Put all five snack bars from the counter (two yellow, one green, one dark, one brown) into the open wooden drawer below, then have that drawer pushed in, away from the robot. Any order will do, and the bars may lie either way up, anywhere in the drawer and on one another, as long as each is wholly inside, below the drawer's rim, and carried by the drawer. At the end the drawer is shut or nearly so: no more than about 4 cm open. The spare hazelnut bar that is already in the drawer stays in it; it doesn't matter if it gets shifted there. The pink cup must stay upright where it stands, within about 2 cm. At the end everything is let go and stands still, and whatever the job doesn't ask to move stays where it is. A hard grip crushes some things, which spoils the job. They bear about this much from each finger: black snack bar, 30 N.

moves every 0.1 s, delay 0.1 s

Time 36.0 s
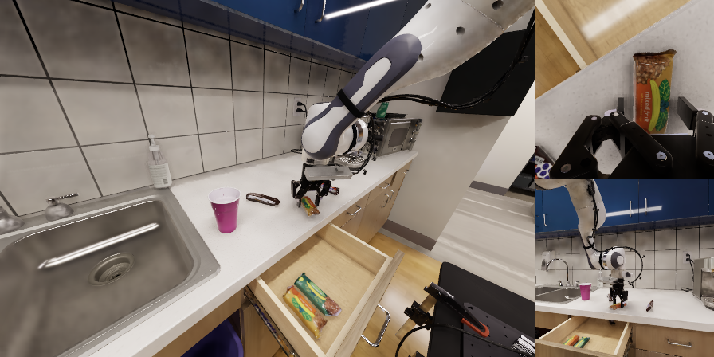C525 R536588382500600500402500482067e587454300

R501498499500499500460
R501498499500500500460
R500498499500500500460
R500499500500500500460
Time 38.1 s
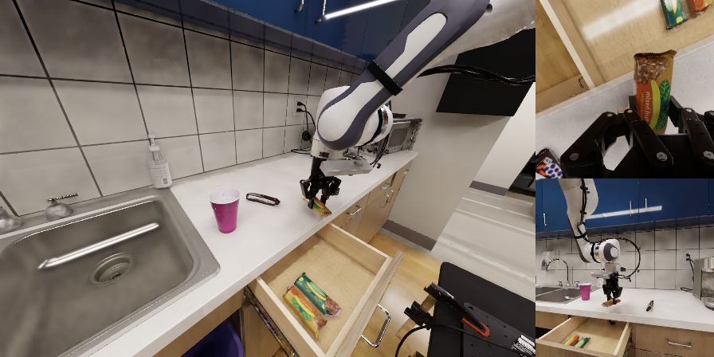C525 R540579365499600498405498468042e595444288

R519497453502484498490
R519497454502484499490
R518499455502484499490
R518501456502484499490
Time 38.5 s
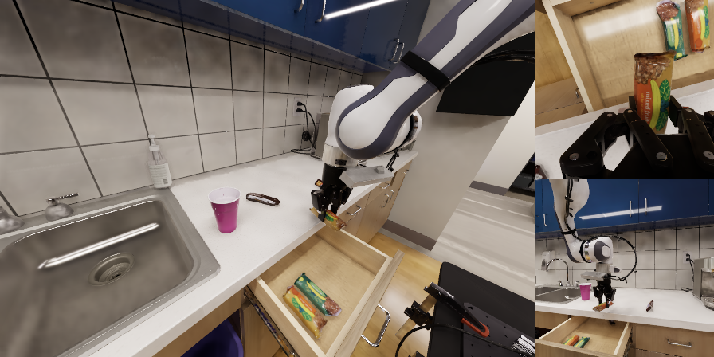C525 R545580351499600498411498454042e600440281

R515509459503484499490
R512516462503485499490
R506526470503486499490
R502534477502487499490
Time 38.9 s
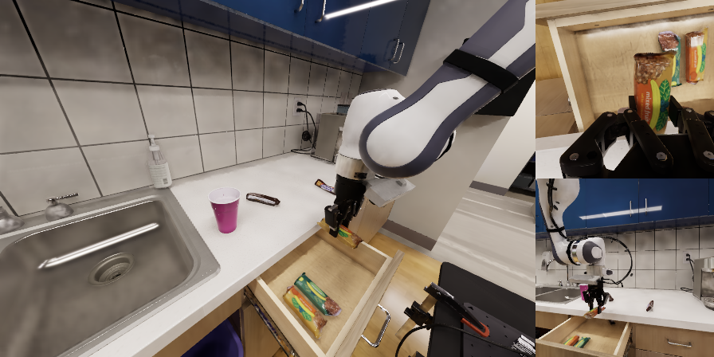C525 R549584339499600498418498442042e602438277

R497540486502490499490
R494546493501493499490
R491551498501496499490
R489554500501497498490
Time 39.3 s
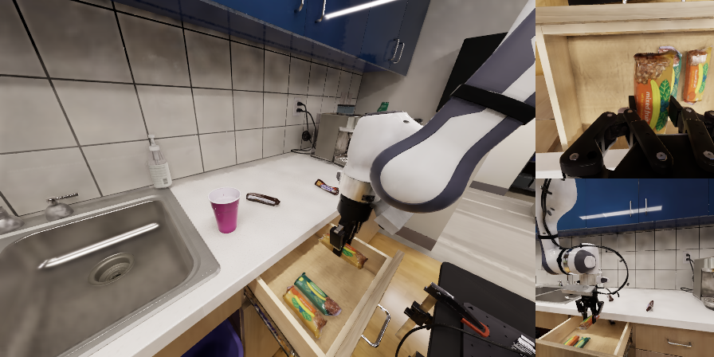C525 R549594334499600500422499437042e598440280

R489555501
R488555502
R488541506
R489539508
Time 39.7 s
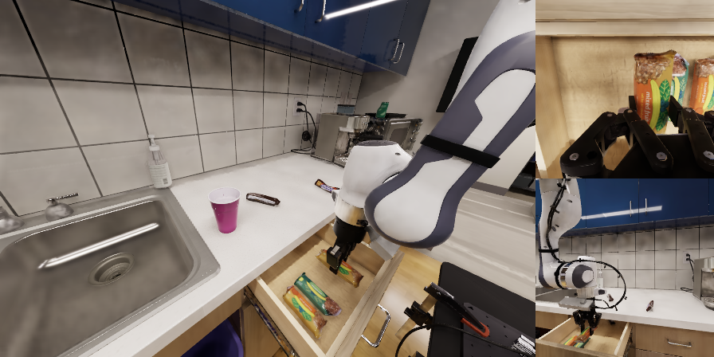C525 R548608331499600499424499435042e590446289

R491536510
R492535510
R493528509
R493526508
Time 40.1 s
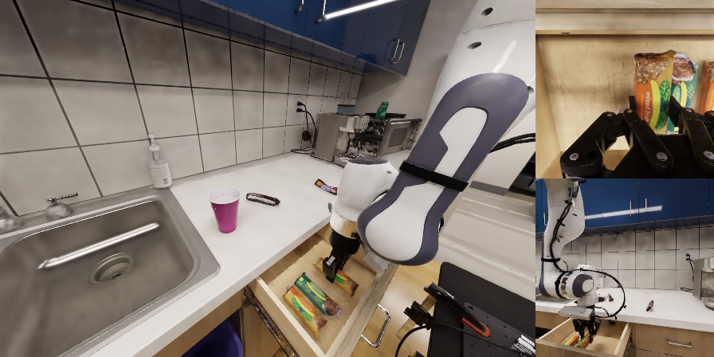C525 R548615331499600499424499435042e584451294

R493524508
R493522508
R493521508
R494520508
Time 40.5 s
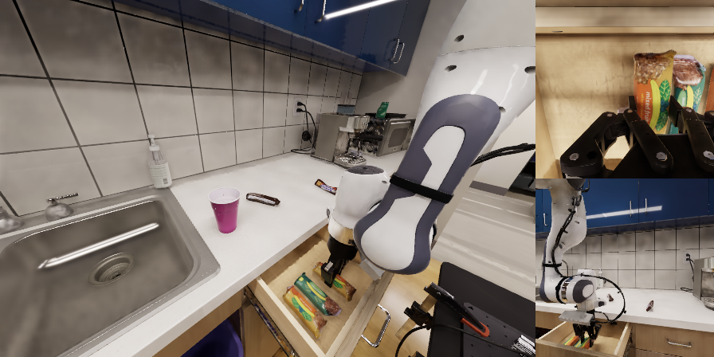C525 R547619331499600499424499435042e582455297

R494519508
R494519508
R494518508
R494515507
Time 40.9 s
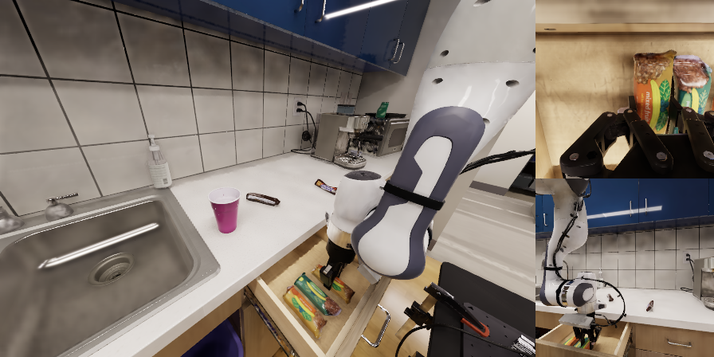C525 R547622332499600499424499435042e580457299

R494512507
R494510507
R495509507
R495508507
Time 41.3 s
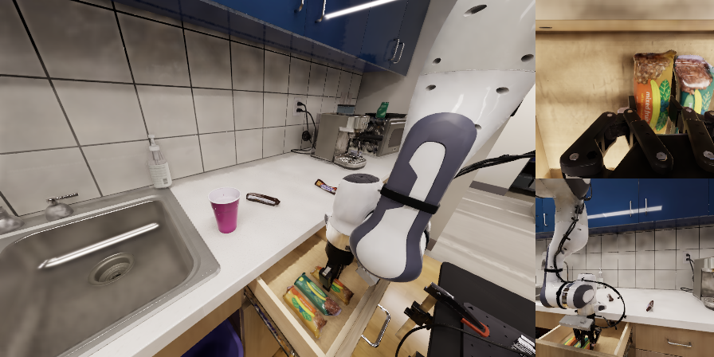C525 R547624332500600499424499435042e579459300

R496508506
R497506504
R498504502
hold
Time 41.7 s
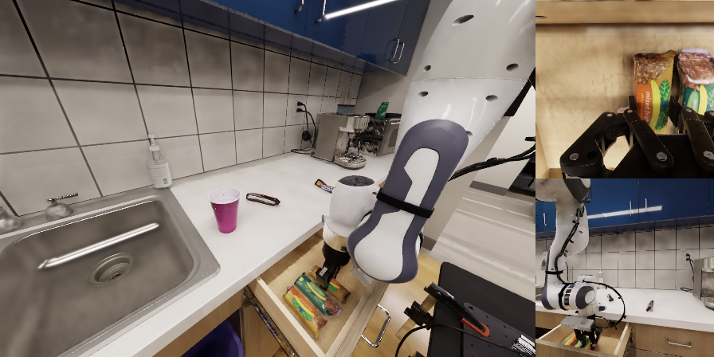C525 R546626333501600500424501435042e577460300

hold
R501498499
R501497499
R501497499
R501497499
R501497499
R501497499
R501497499
R501497499
R501498499499500501514
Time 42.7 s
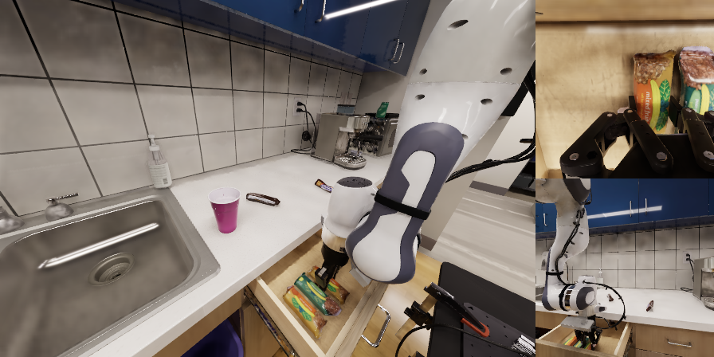C525 R545626334501600500424501435042e577461301

R501498499499500501509
R502498498499500500509
R501499497
R500499497
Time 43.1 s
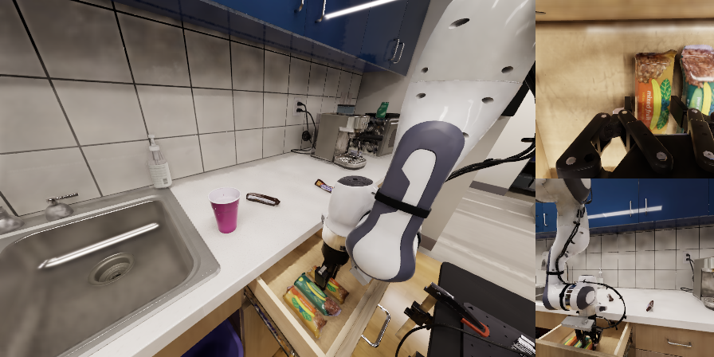C525 R546626334500600501423501436051e577460301

R500500497
hold
hold
hold
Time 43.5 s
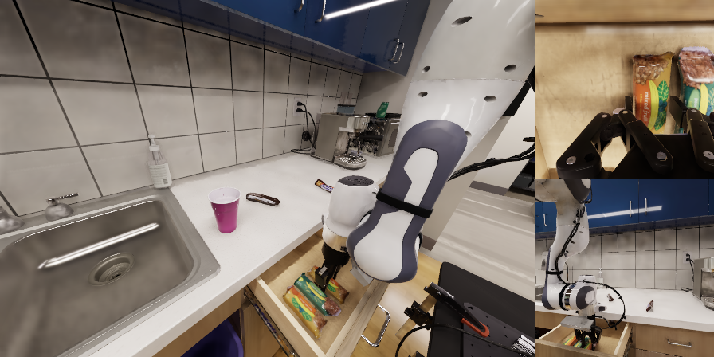C525 R546625333500600500423500436051e577460301

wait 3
R501492500
R501484500
R500470502
R500458502
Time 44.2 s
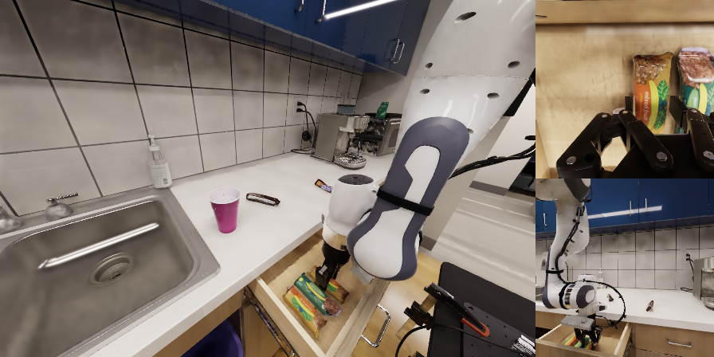C525 R546623334501600500424500435051e579458299

R501450505
R502447508
R503448512
R504450515
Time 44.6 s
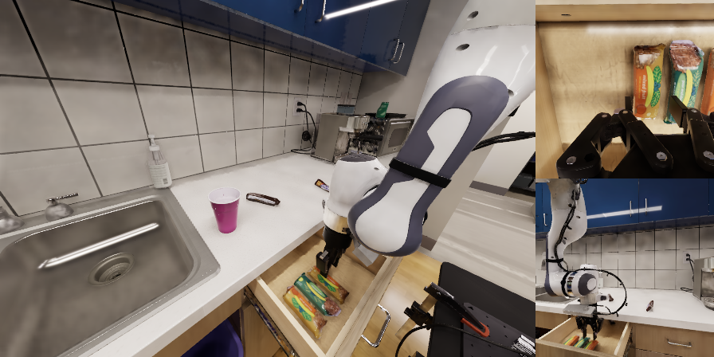C525 R545610336501600500424500435051e586450293

R503453517
R502454518
R501456520
R498456522500502501500
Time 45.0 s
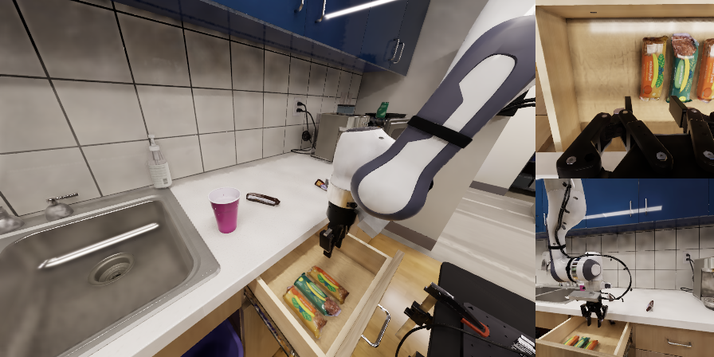C525 R547596342501600500424501435051e595443286

R497459526
R497461530
R499466534499503501500
R500470539499503501500
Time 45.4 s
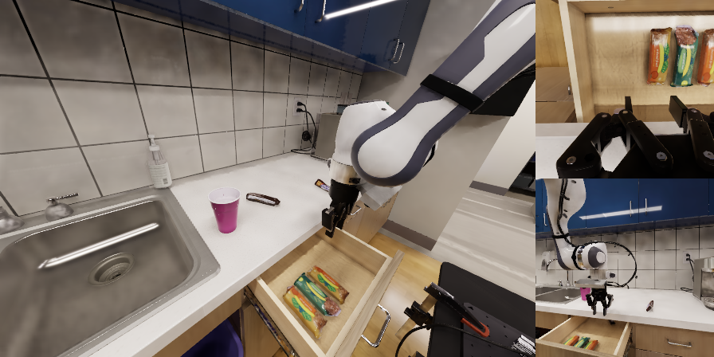C525 R549584349501600501423502436051e600440282

R502477543499503502500
R502482546499503502500
R503489547499504502500
R502495549498504502500
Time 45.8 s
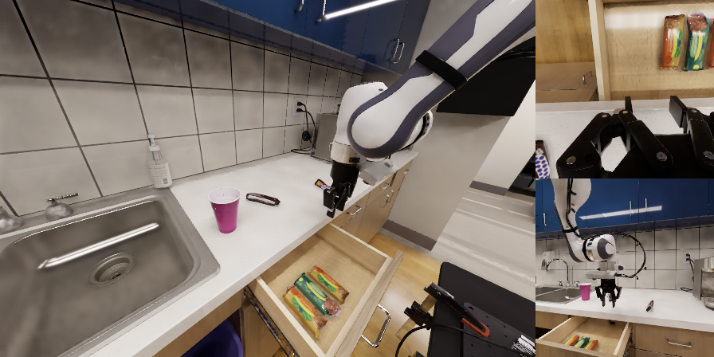C525 R552576361501600502422502438051e602439282

R501501550498504502500
R501506552498504501500
R501509553498504501500
R501510554498503501500
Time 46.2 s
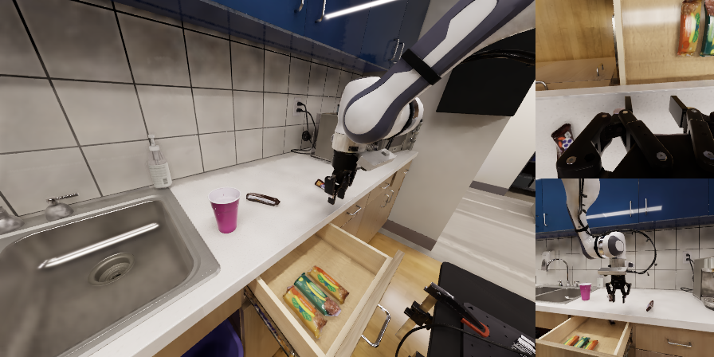C525 R557574374502600502420502441051e602441287

R500510555498503502500
R500510555498503502500
R500510555498503502500
R500510555498503502500
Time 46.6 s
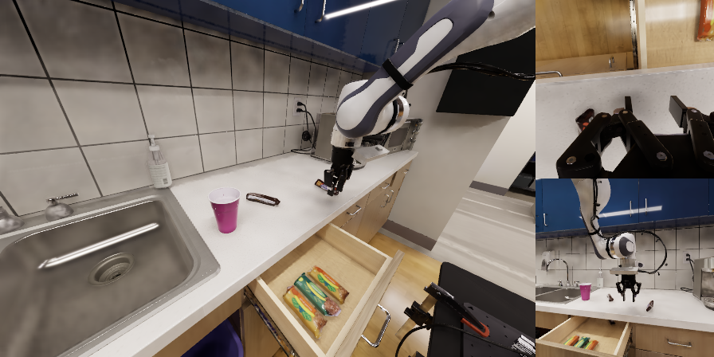C525 R561574387502600501418502443051e600445295

R500510556498503502500
R500510556498503502500
R499510554499502502500
R498511549
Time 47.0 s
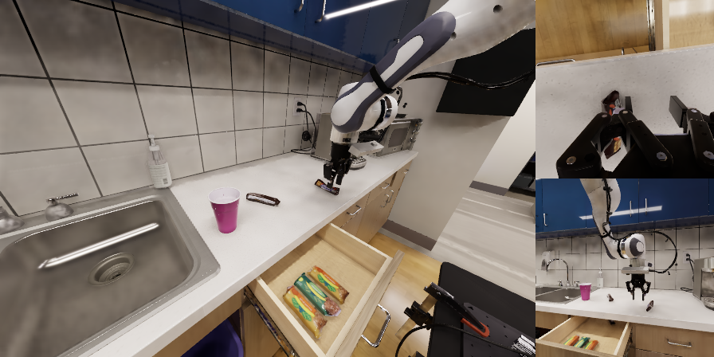C525 R565574401502600501417502445051e599450302

R496511542
R492511531
R491511526
R491510523
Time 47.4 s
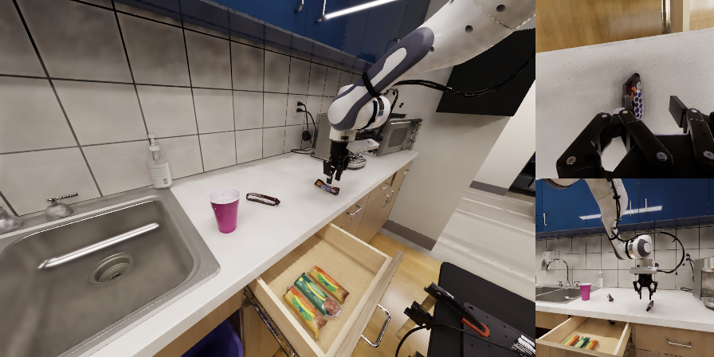C525 R567574410502600501417502445051e599454307

R491509522
R492509521499501502500
R492509520
R492510519
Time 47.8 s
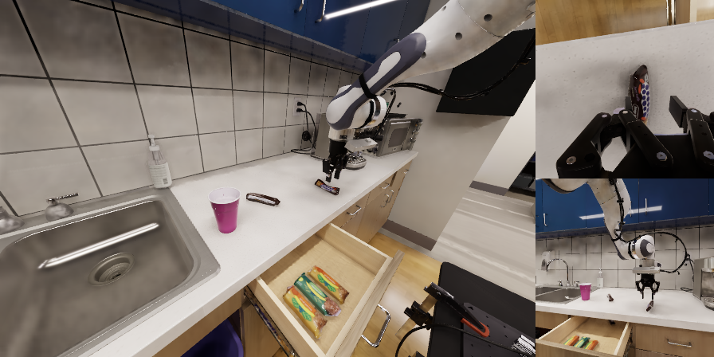C525 R568574413502600501416502445051e598457310

R491510518
R491510517
R490510514
R490510512
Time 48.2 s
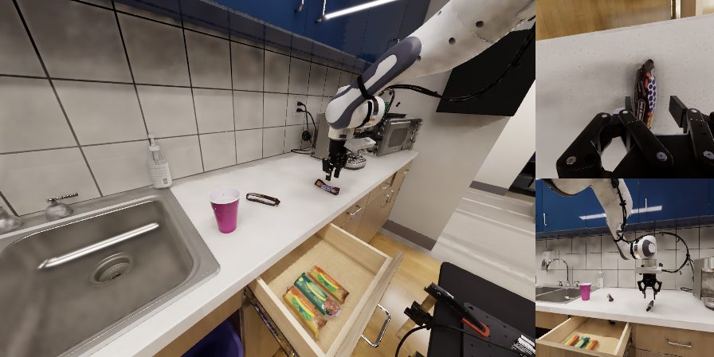C525 R568574416502600501416502445051e598458312

R489510509
R489510508
R489509507
R489509507
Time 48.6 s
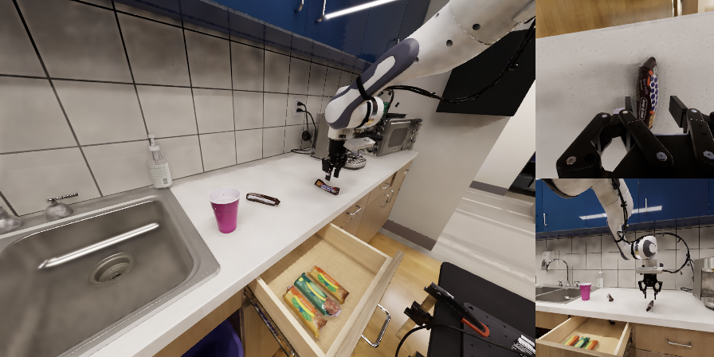C525 R568575417501600500416501446051e598459313

R491508507
R494507505
R496504503
R498501501
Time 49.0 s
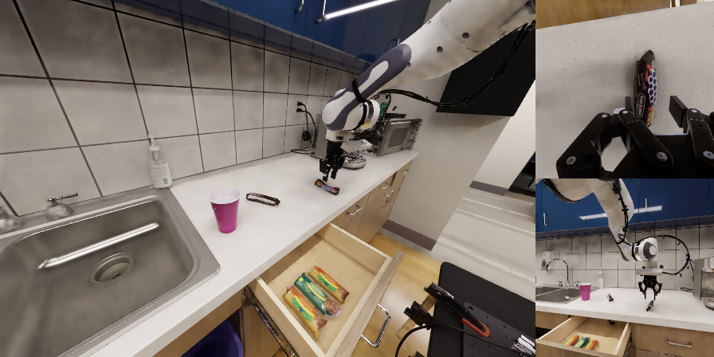C525 R566577419500600500416500446051e597461314

R500498500
R501497499
R502497498
R502498498
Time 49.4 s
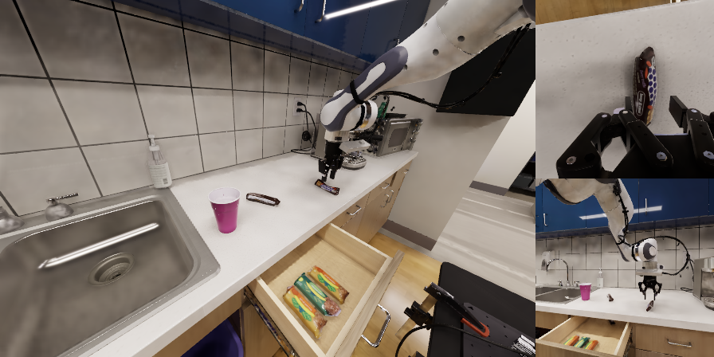C525 R565577419500600500416500446051e596462315

R501499497
R501499497
R500499497
R500499497
R500499497
R501507497
R501514497500499500500
R501519498
R500517500
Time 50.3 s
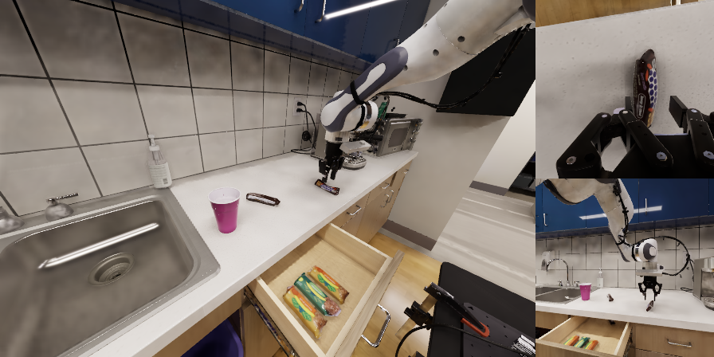C525 R566579418501600499416500445051e596462315

R499518503501498501500
R498518505
R498518506
R498518507
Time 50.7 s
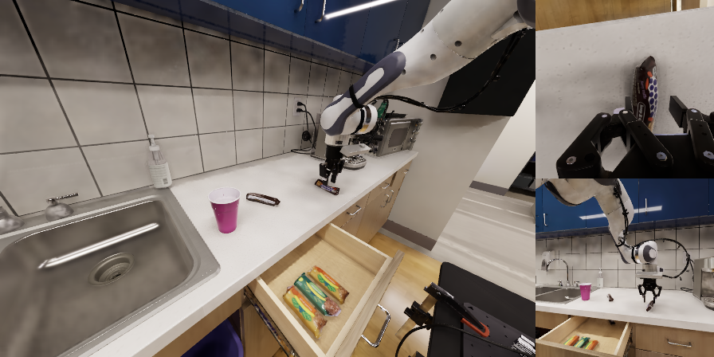C525 R566582417501600497417499444051e596463315

R497518507503499501500
R497518507503500501500
R497517507503500501500
R497513507503500501500
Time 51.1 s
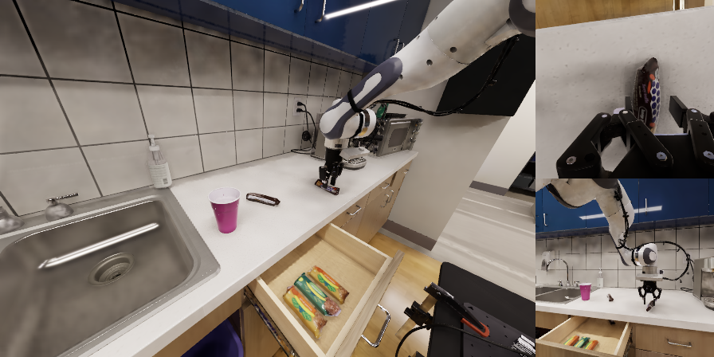C525 R567585417501600497417500444051e596464316

R497510507503500501500
R497508507503500502500
R497507507503500502500
R497507507503500502500
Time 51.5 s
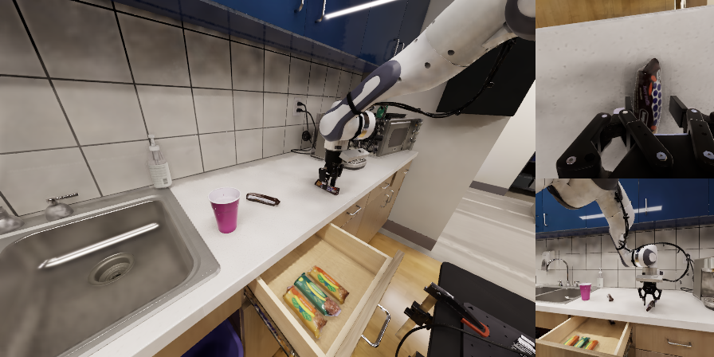C525 R566586417501600498417500444051e595465317

R497507505
R498505503
R499503502
hold
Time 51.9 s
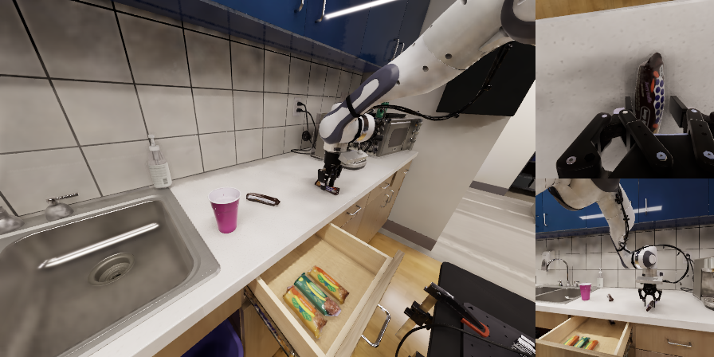C525 R566588418500600500417500444051e595466317

hold
hold
hold
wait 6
R500498500500500499460
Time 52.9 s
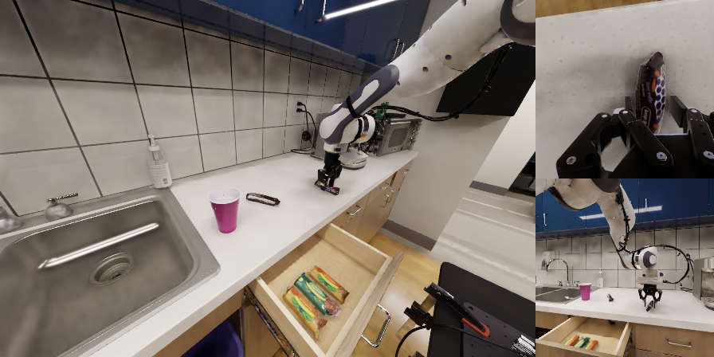C525 R566588419500600500417500444051e596466318

R500498500500500499460
R500498500500500499460
R500499500500500499462
R500499500500500499471
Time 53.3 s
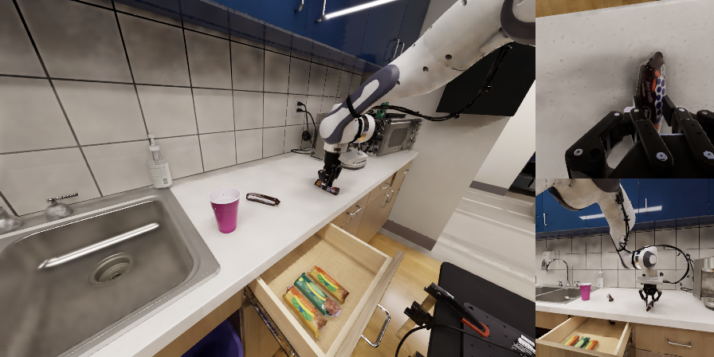C525 R566588419499600500417500444030e596466318

R500499500500500499471
R501499500500500499471
hold
R502500500
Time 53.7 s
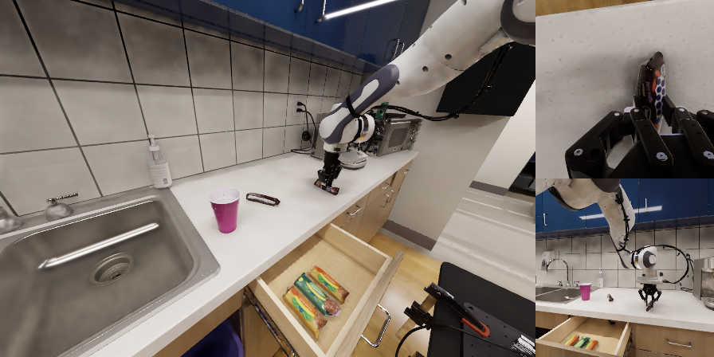C525 R565588419500600500417500444030e596466317

R502500500
R502500500
R502491499
R502483499
R501475489
R500469478
R500476464499499499490
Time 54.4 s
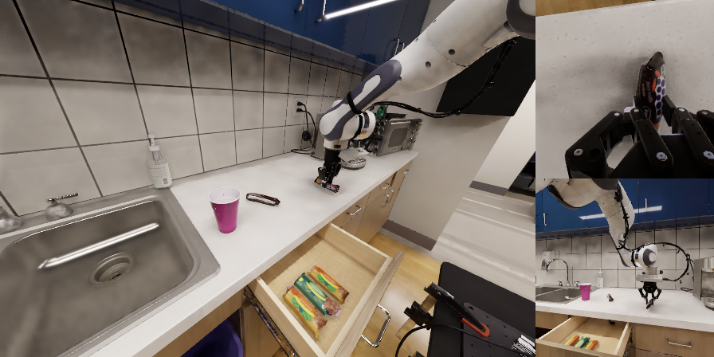C525 R565582419499600501418500443030e596463315

R501485452
R502493444
R502498441499499499490
R502500443
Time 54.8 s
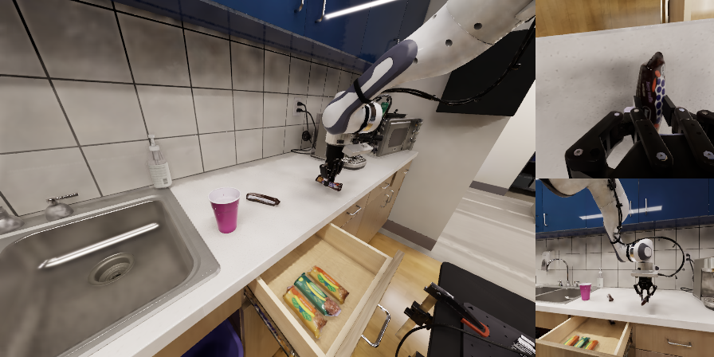C525 R563578407500600498419499442030e597456308

R502500444
R502499445503499500490
R501498445503499500490
R501498445503499500490
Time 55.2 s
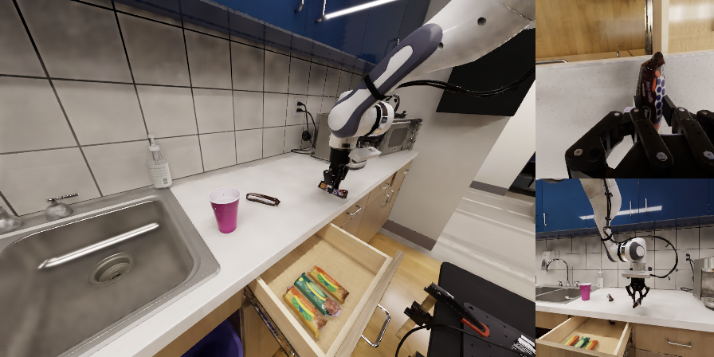C525 R563579393500600497420498440030e598450301

R500497445
R499497445503499500490
R499497445503499500490
R499497446503498500490
